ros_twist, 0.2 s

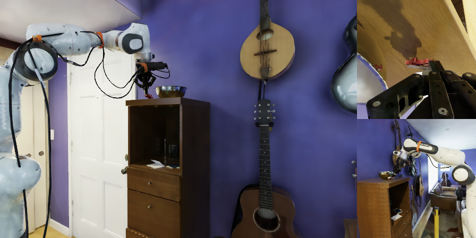R 612 8 426, 42 29 -86, -82 53 -22, 2. Camera -153 -718 287, 84 55 -1, 55 -84 1

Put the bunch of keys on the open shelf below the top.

twist: {linear: {x: -0.108, y: -0.050, z: 0.054}, angular: {x: 0.05, y: 0.02, z: -0.64}}
gripper: {position: 0.000}
